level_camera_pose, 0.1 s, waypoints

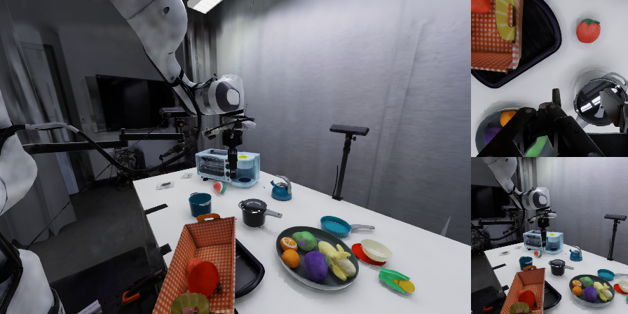R -16 231 609, -1 100 -6, -5 6 100, 49. Camera 497, -1 26 97, 100 3 0
R496558402499600494495506600049

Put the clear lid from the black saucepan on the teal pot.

R503565410500600496505504600050
